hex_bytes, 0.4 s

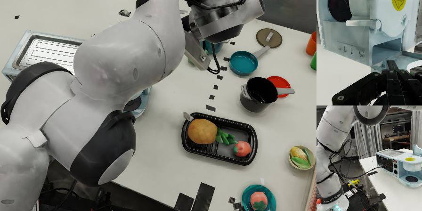R -21 636 558, -75 65 14, -64 -76 12, 0. Camera 874, 0 88 48, 100 0 0

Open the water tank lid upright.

807800800800800800FF1
